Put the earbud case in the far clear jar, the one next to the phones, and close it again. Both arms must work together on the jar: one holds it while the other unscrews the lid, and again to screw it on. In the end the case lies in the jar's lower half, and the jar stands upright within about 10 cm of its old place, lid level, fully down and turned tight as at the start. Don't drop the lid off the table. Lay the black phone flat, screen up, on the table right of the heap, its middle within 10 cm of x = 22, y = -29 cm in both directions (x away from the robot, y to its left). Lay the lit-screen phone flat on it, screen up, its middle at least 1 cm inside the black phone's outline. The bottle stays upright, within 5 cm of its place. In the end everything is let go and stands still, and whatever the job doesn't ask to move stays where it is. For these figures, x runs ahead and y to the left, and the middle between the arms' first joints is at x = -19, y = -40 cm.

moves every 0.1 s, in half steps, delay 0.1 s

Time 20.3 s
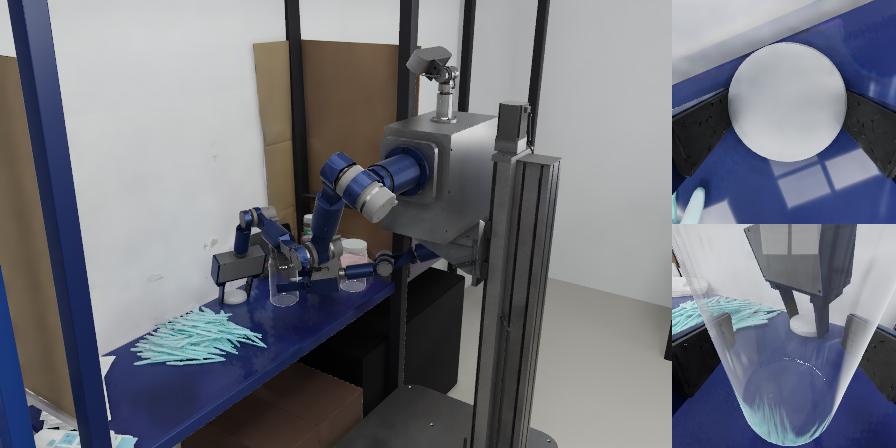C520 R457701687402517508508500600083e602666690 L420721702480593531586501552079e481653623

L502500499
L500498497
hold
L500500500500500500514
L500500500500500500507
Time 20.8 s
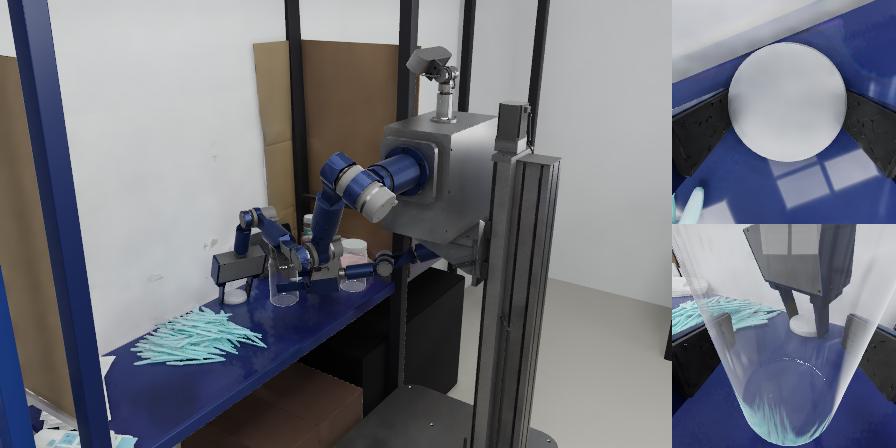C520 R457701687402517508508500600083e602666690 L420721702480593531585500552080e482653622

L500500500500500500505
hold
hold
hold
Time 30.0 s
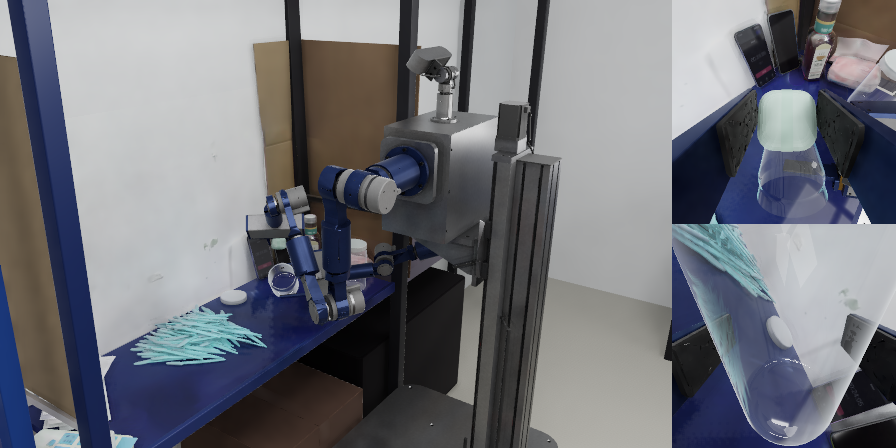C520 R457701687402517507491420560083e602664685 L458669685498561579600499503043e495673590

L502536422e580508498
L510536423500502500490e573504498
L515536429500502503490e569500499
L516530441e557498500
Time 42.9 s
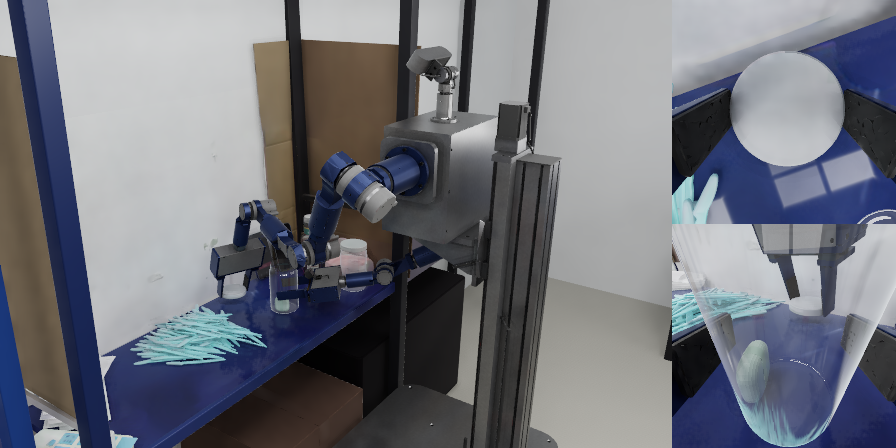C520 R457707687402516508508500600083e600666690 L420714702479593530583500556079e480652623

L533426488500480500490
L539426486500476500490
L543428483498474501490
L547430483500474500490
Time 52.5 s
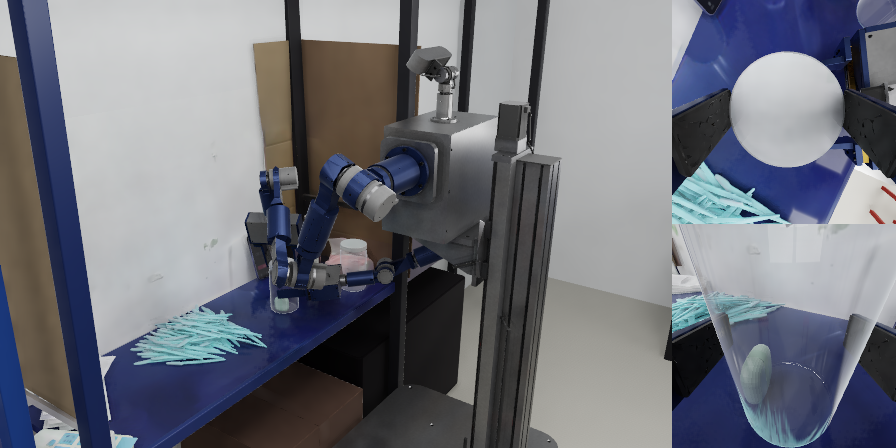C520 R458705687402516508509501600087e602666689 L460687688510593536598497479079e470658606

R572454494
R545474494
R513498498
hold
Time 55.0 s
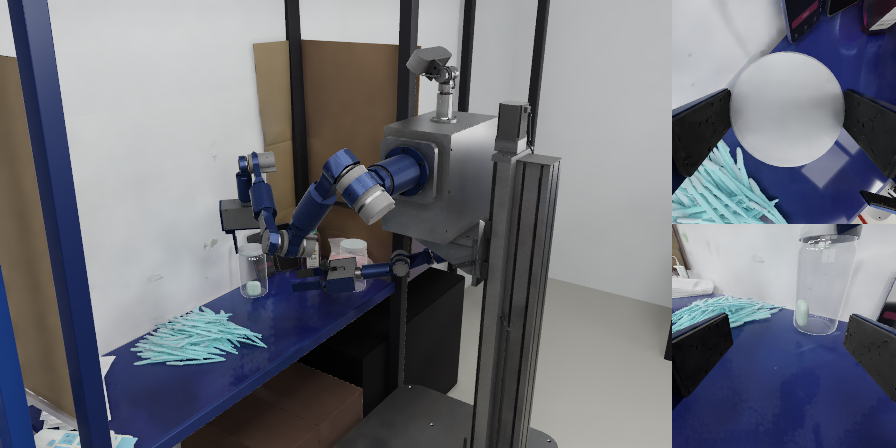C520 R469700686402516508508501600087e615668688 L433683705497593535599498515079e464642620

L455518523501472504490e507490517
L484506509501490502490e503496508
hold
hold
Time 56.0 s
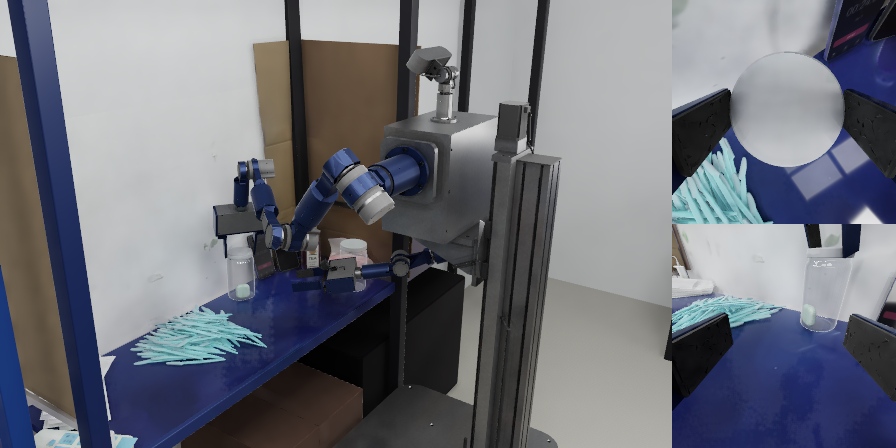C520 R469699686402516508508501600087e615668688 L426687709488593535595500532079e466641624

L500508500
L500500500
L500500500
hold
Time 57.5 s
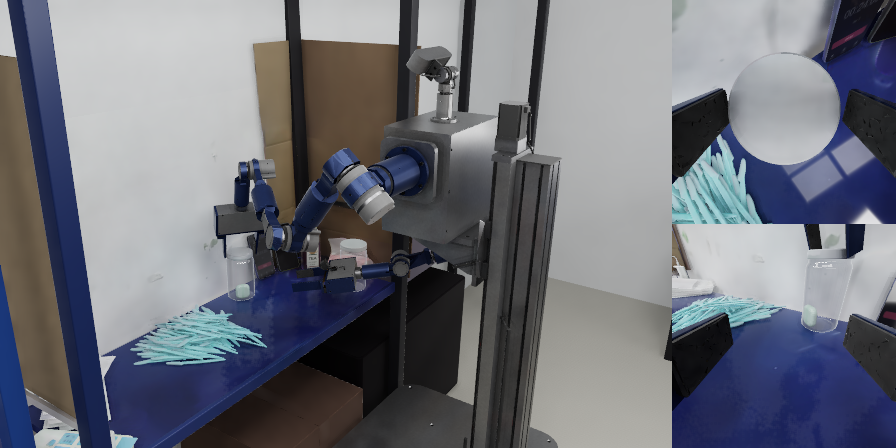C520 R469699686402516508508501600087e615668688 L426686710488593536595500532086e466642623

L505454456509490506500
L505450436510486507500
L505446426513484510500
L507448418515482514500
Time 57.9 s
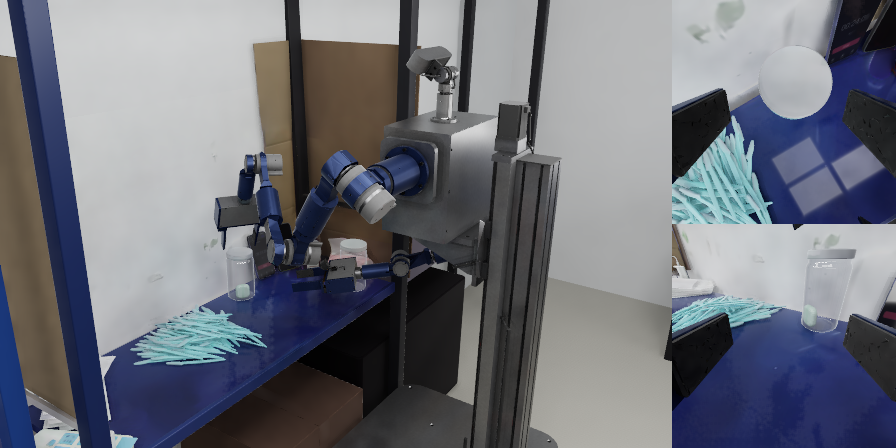C520 R469699686402516508508501600087e615668688 L427675699479589542592503540086e467649616

L505450416516480515500
L503476453508490507500
L502498486
hold
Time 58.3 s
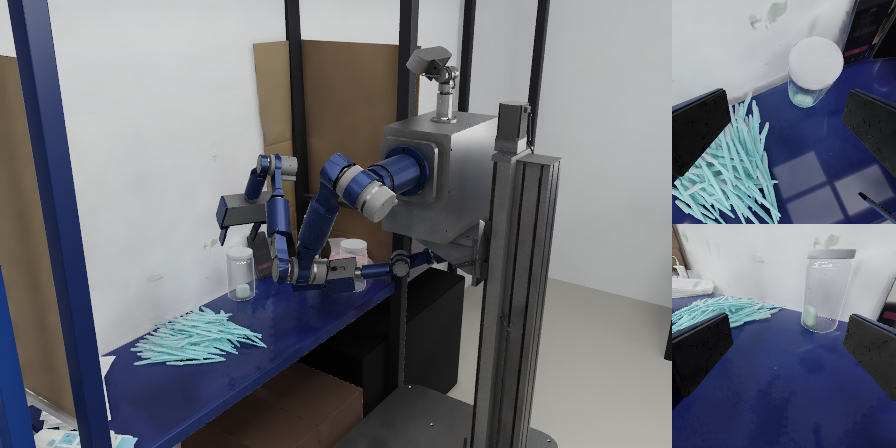C520 R469699686402516508508501600087e615668688 L428667686469583545587506549086e470656609

hold
hold
R495502504500500497500e495502504
R481510519501502492500e482502509
R466516535502504486500e463500510
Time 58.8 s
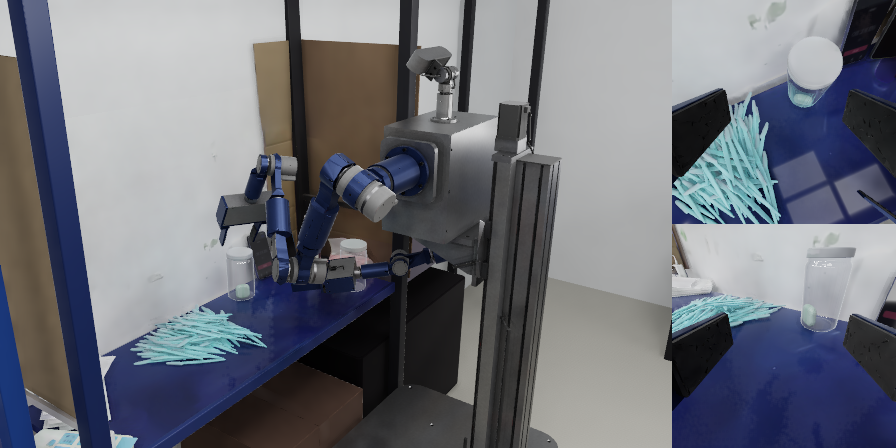C520 R468700687402518508509500600087e613668689 L428667686469583545587506549086e470656609

R453520547503504480500e448498514
R444520556504504475500e434496519
R444514559501506472500e427490522
R448506558500506470500e424486522
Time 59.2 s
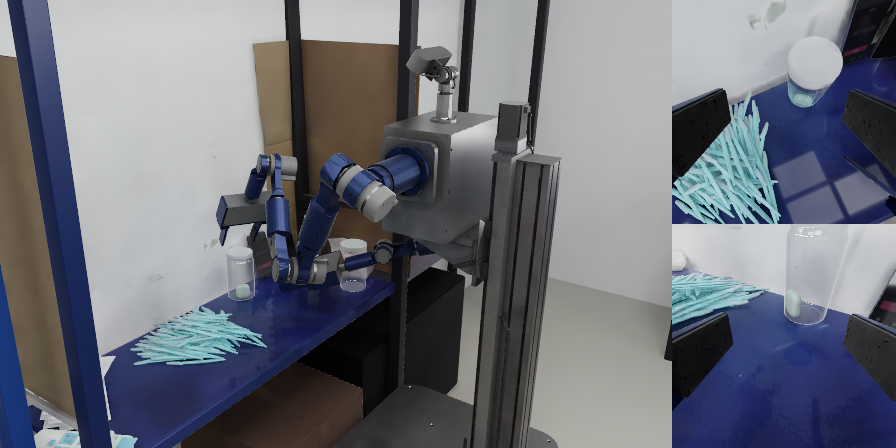C520 R458705697407534512511497599087e602667692 L428667686469583545587506549086e470656609

R456500552499504471500e425480520
R465494541497504472500e431478518
R471488531497502475500e435476516
R481486521497500480500e450478512
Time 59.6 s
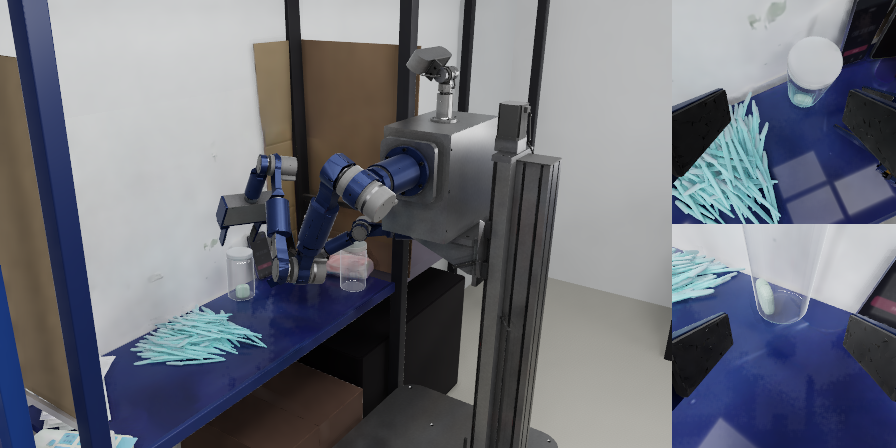C520 R449705708417553514514495599087e587663696 L428667686469583545587506549086e470656609

R488486514498500484500e462482509
R495490506498500491500e478488504
R497496502e492496503
hold
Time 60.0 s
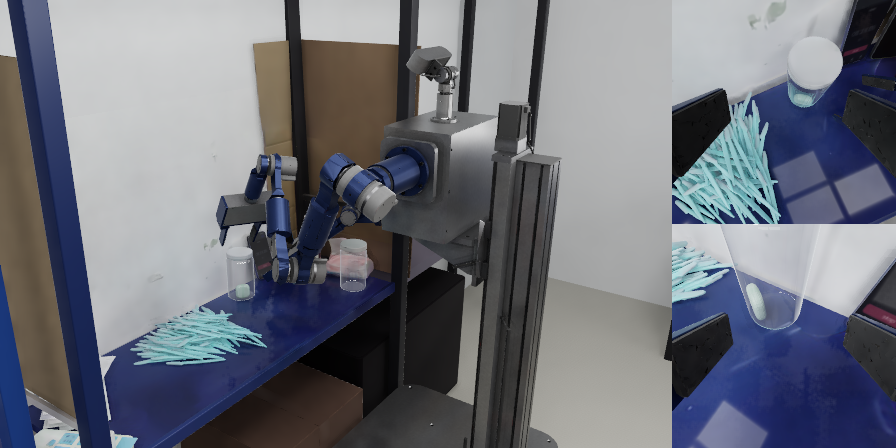C520 R447703710422561513513496599087e580660698 L428667686469583545587506549086e470656609

hold
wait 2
R498498514500502497500e493494500
R491496552503508490500e469482505
R485488591503512483500e444464514
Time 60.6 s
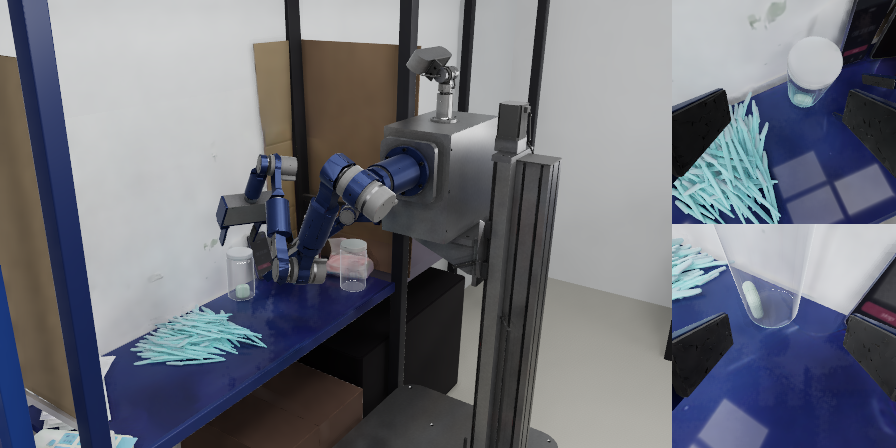C520 R447703713424563515515495599087e577658698 L428667686469583545587506549086e470656609

R488478608499514476500e426448518
R495468604494516472500e419432518
R501456579490512473500e420424517
R507454547485506474500e431420514
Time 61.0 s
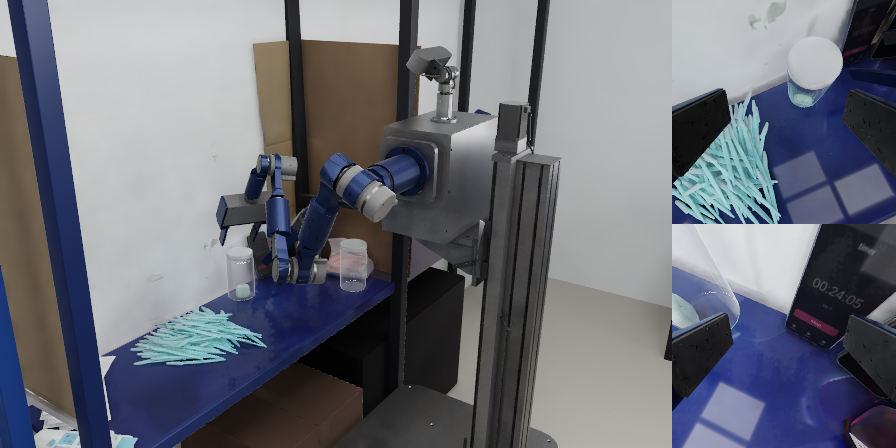C520 R445699735439577520524493597087e563647701 L428667686469583545587506549086e470656609

R509454518483502477500e442422508
R509458498485500484500e458438504
R505472494490500490500e477464502
R502488496e491484502
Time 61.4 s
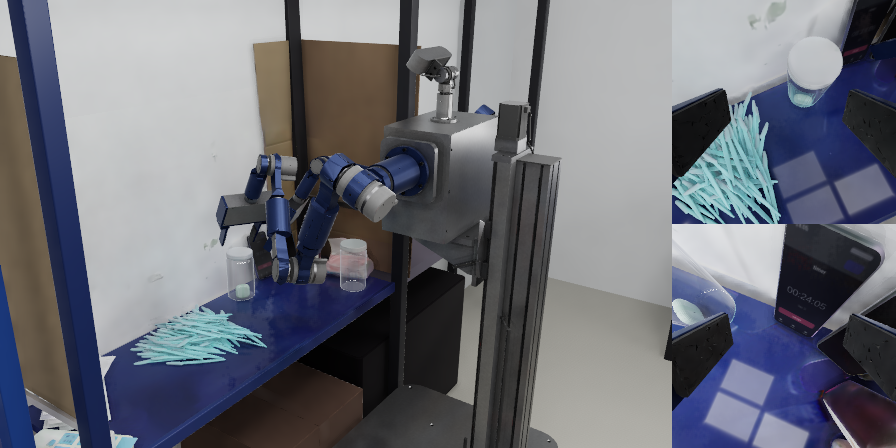C520 R447690738452587513525500597087e552634703 L428667686469583545587506549086e470656609

hold
hold
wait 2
R503500510500504500500e498496501
R509500538496518495500e489482508
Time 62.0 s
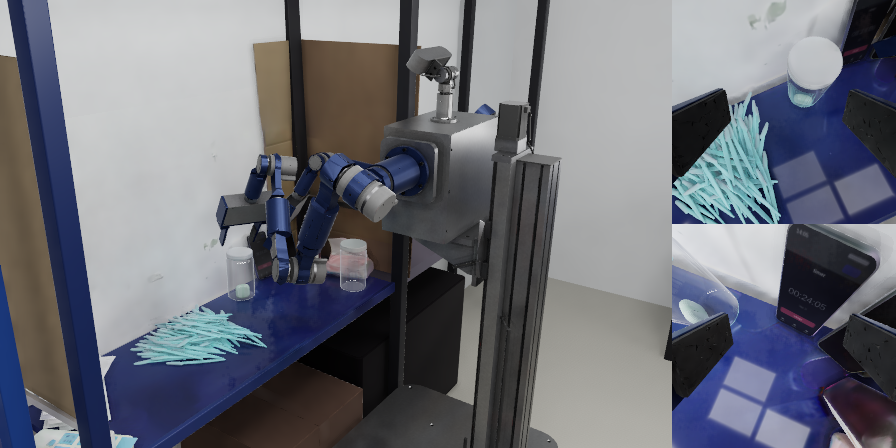C520 R448689739453587512526501597087e550631704 L428667686469583545587506549086e470656609

R520496570494536489500e475460521
R526488585493546488500e471444524
R529478583492550489500e469434525
R530468570491550492500e471426524
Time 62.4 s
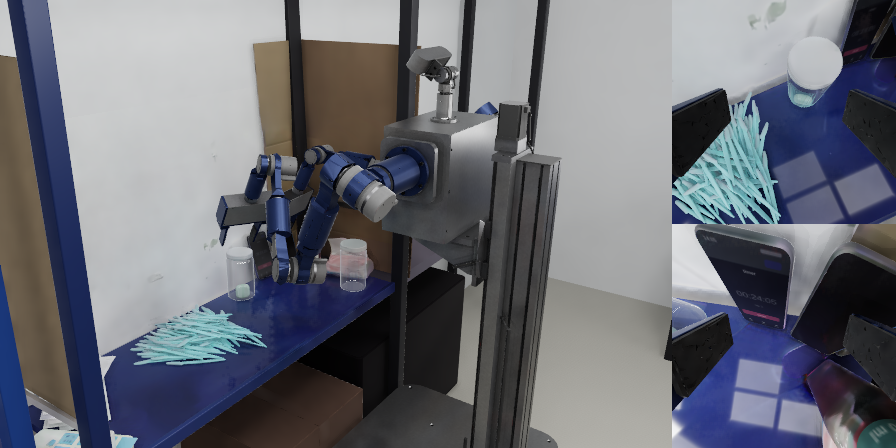C520 R452689753464591519552503585087e546622708 L428667686469583545587506549086e470656609

R526464548491546494500e477426519
R521464532492538496500e481432519
R510462517493526498500e488444514
R503476508496516498500e493466510
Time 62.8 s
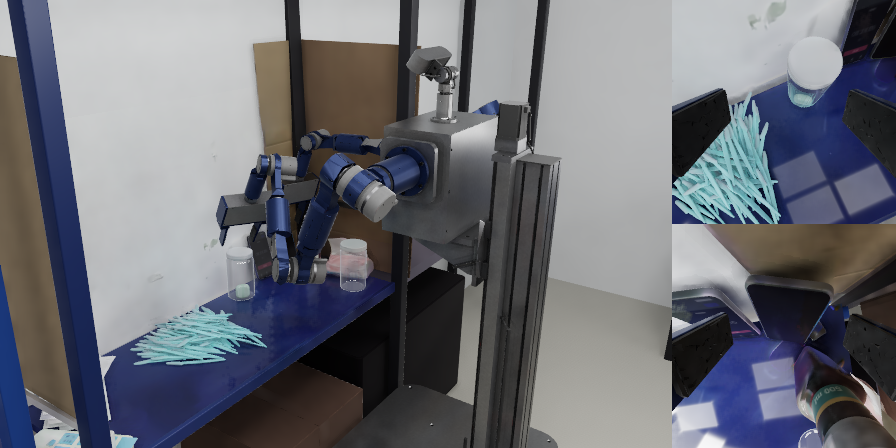C520 R458682763475594522576505565087e541608712 L428667686469583545587506549086e470656609

R500490503500506500500e498486504
hold
hold
hold
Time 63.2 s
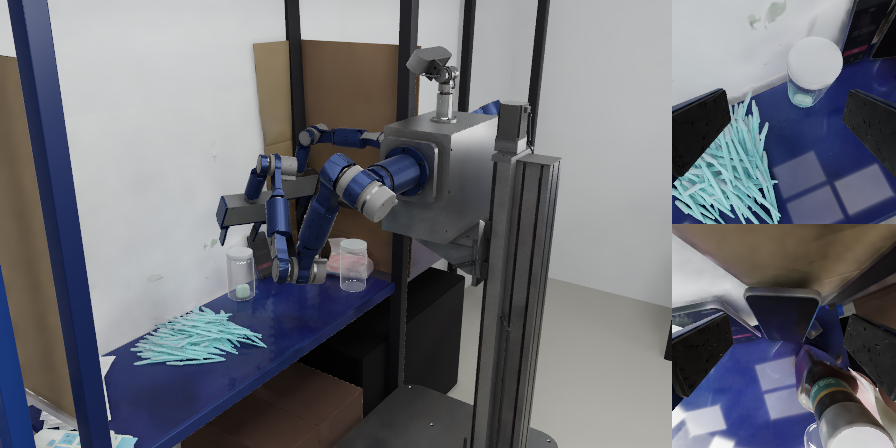C520 R458679764476594523579505561087e540605713 L428667686469583545587506549086e470656609

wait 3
R495514504501498502500e502510499
R486538508505496506500e505528496
R486544508508496507500e505532494
R492522503e503516498
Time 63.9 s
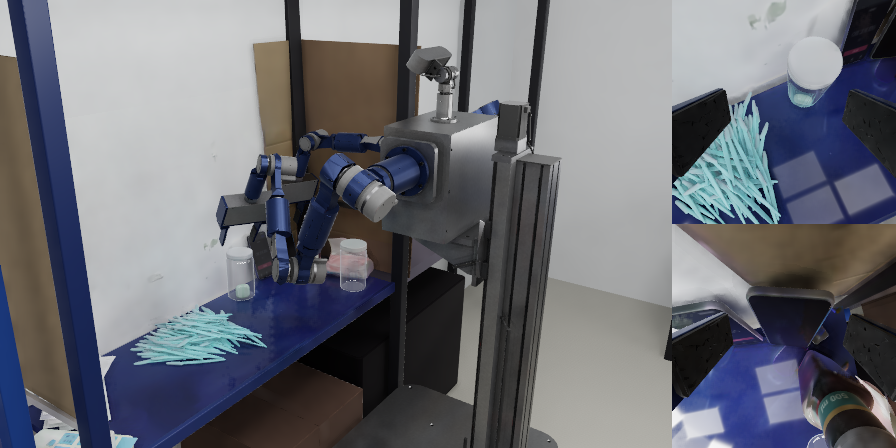C520 R456684764473593525578506563087e541607713 L428667686469583545587506549086e470656609

R498506501
hold
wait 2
R493512508502498503500e501508502
R484536522509494508500e504524499
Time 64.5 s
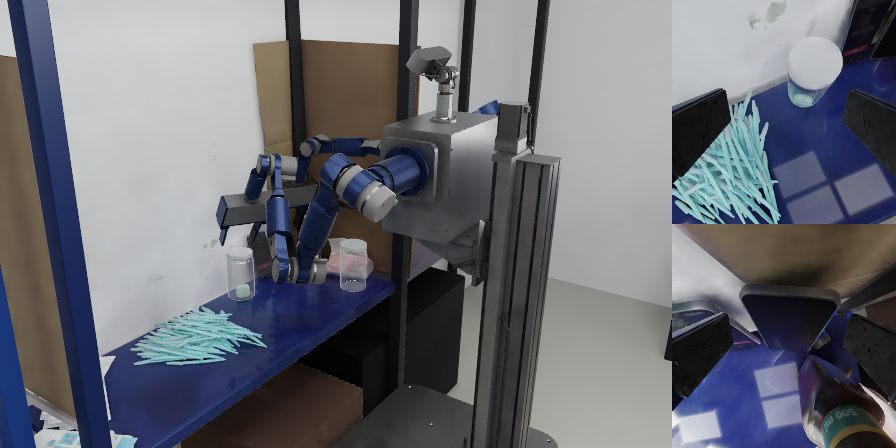C520 R455686765472592526577506563087e541610712 L428667686469583545587506549086e470656609

R484544522512492509500e504528499
R493524510505496504500e503514500
R498506501
hold
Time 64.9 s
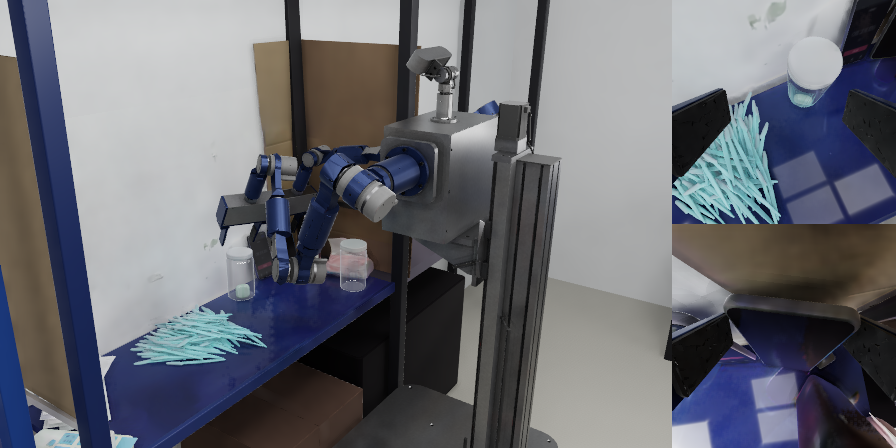C520 R453692768467590529574506567087e542613712 L428667686469583545587506549086e470656609

hold
hold
R500500500500500500460
R500500500500500500460
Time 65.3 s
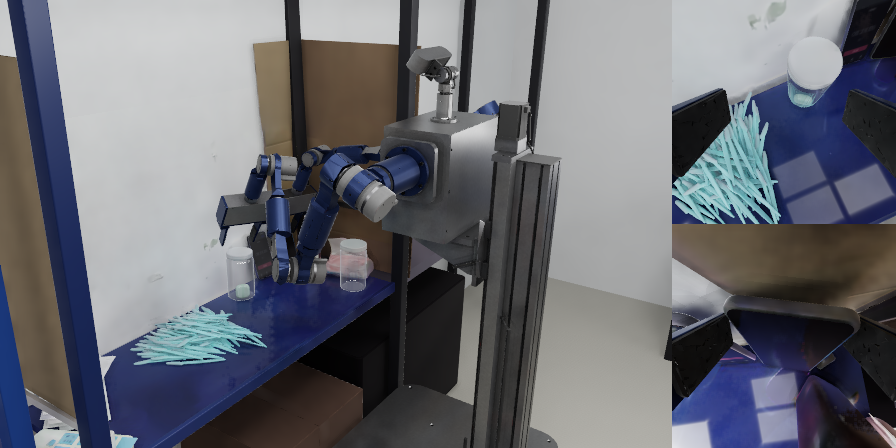C520 R453692768467590529574506567084e542613712 L428667686469583545587506549086e470656609

R500500500500500500460
R500500500500500500460
R500500500500500500460
hold
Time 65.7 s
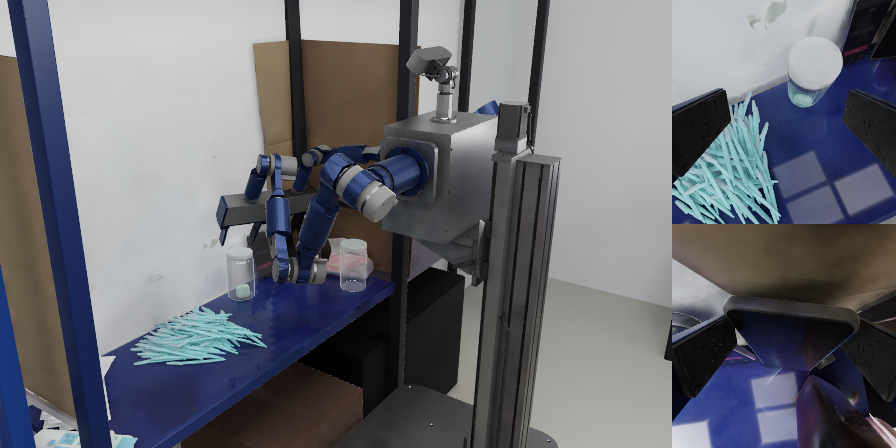C520 R453692768467590529574506567080e542613712 L428667686469583545587506549086e470656609

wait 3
R502498499e502504496
R502494499e504512492
R501490494501496502490e508524487
R495478484502492506490e513536478
R487468465502490509490e518542474
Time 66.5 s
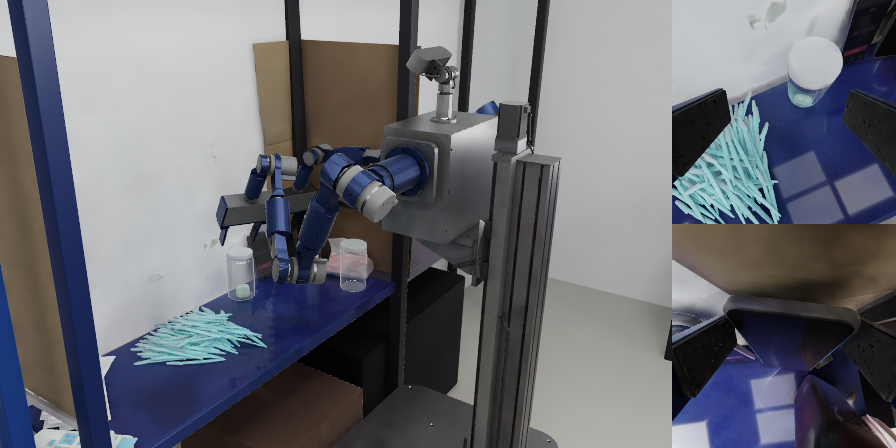C520 R453690768465589530573506568080e543617711 L428667686469583545587506549086e470656609

R480462440498484511490e522544476
R473452420498476514490e524546475
R469444401496472515490e525542477
R471442390495472516490e525538477
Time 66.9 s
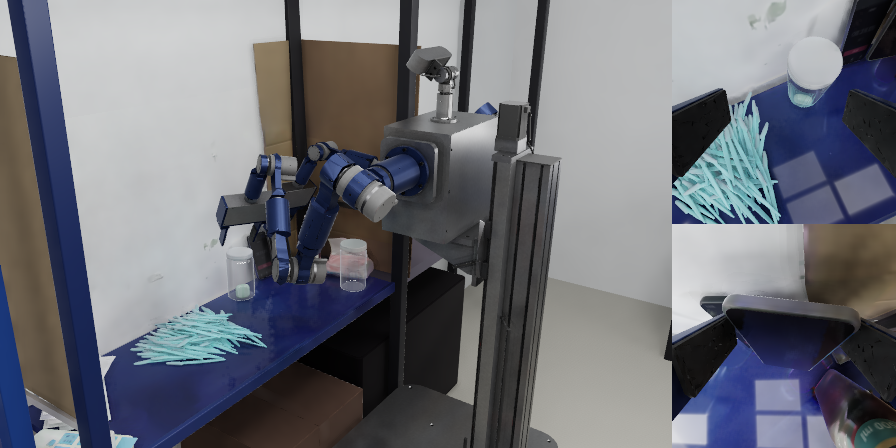C520 R448681754454586523562513577080e548626705 L428667686469583545587506549086e470656609

R479446391496472515490e523532478
R487456408497476512490e520524483
R493476440498484507490e512514489
R497488475500494503490e505506496
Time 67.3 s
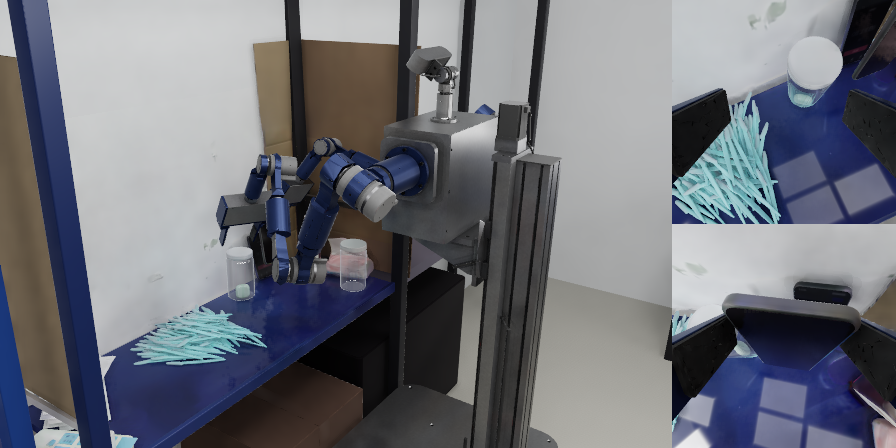C520 R444671734443581512546520587080e552632701 L428667686469583545587506549086e470656609

R499496496
hold
hold
R499498496
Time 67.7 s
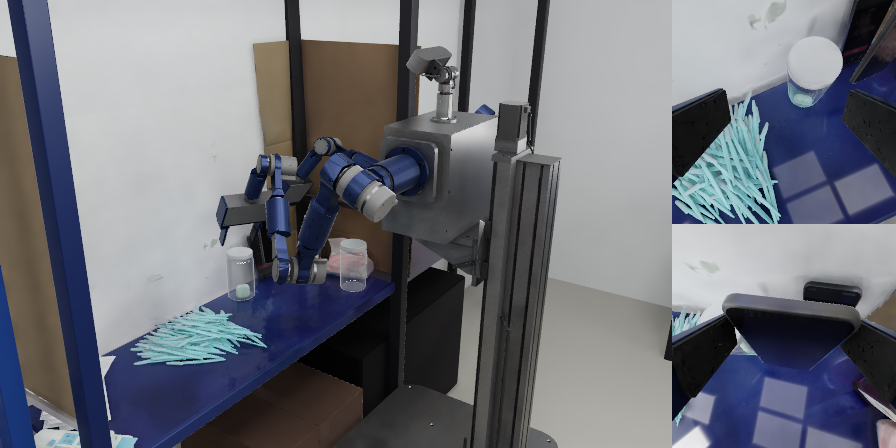C520 R444670732442581511544520587080e552632701 L428667686469583545587506549086e470656609

R499498496
hold
R506504498500496500490e506510501
R524514495500486500490e518532501
R542524486500476503490e533552501
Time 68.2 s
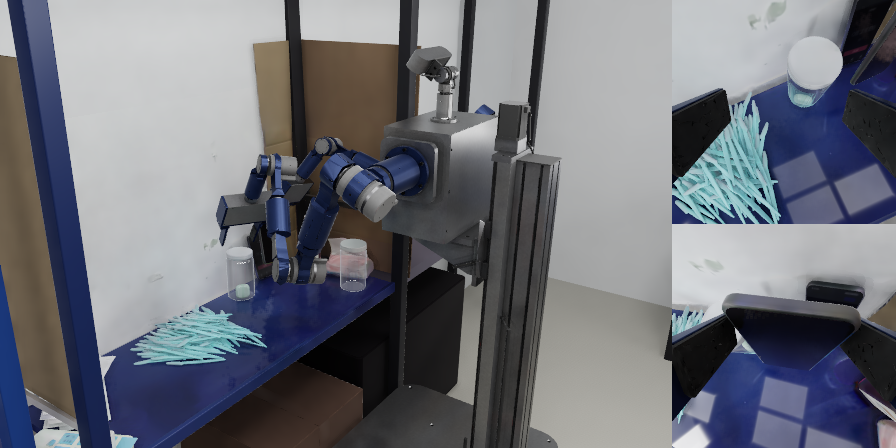C520 R445670732441580509541521589080e553634701 L428667686469583545587506549086e470656609

R552526476501470504490e543562501
R550520470504470505490e543556498
R536516478502478503490e530536497
R516506491501492502490e514516499
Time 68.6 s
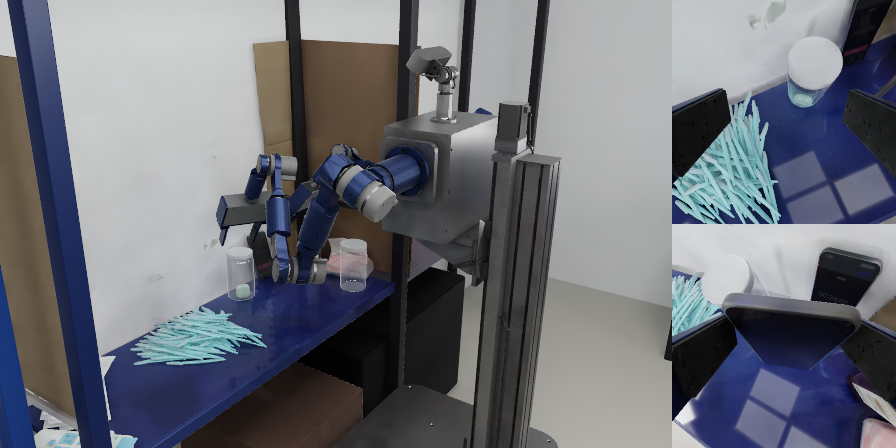C520 R455675727439579498522520596080e560645702 L428667686469583545587506549086e470656609

R503502498
hold
hold
hold
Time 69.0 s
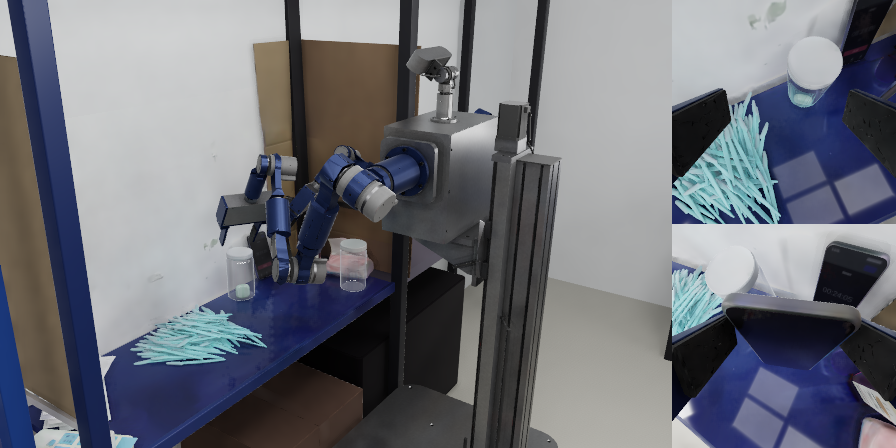C520 R456676727438579497520519596080e562646701 L428667686469583545587506549086e470656609

R500500497500498500490e501502502
R501502494507492500490e503504500
R503506490514484499490e506506501
R504510485522478499490e508510504
R505514479528472497490e511512504
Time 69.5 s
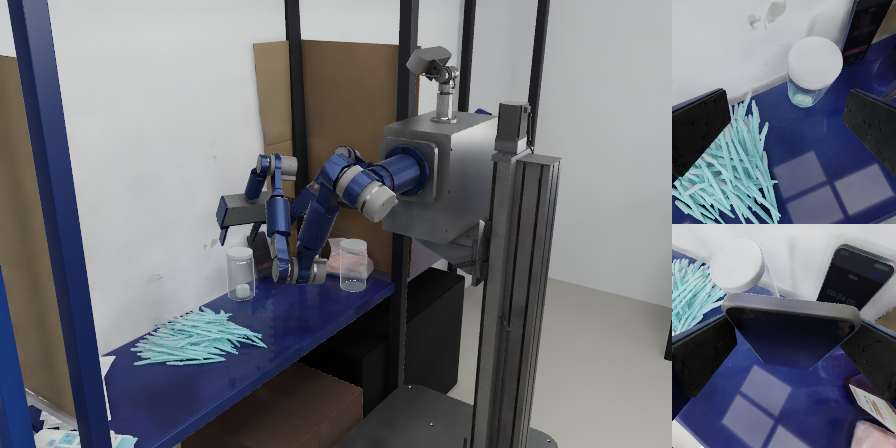C520 R456676725438579498512512599080e563647702 L428667686469583545587506549086e470656609

R507518475534464495490e512512506
R510522473539458496490e515516506
R511524472544454495490e518518507
R515530466547450493490e519520509
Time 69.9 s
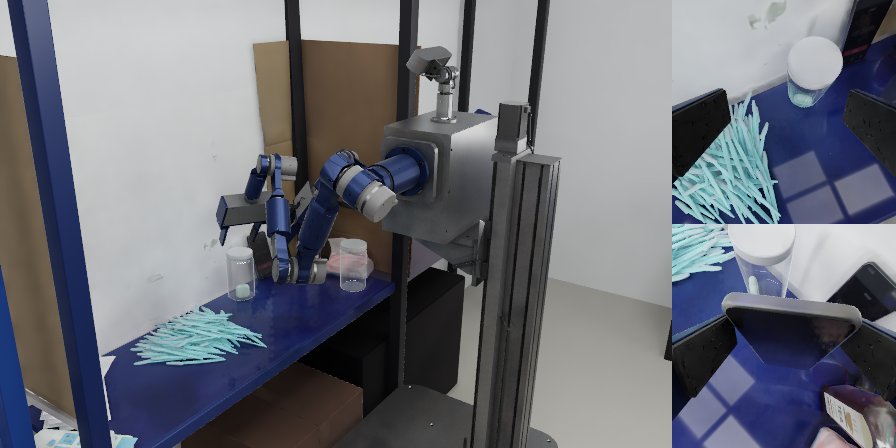C520 R457680719441580502483485597080e565650703 L428667686469583545587506549086e470656609

R518534464548446491490e520520510
R520536463553440491490e523522511
R523538461556438491490e526522511
R526540458556436491490e526524511
